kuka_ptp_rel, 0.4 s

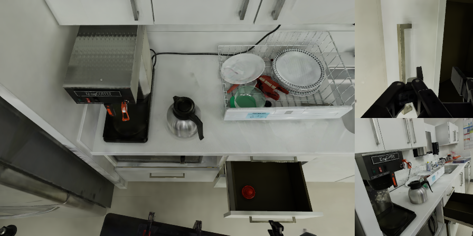R joints -107 58 35 -122 53 168 -59, 259 -438 -150, 63 10 -77, 77 10 63, 46. Camera 168 -31 1023, 45 8 -89, 15 -99 -1

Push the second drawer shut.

PTP_REL {A1 -4.69, A2 9.19, A3 -3.15, A4 8.13, A5 -4.67, A6 -9.90, A7 -4.32}
GRIP(45.7)
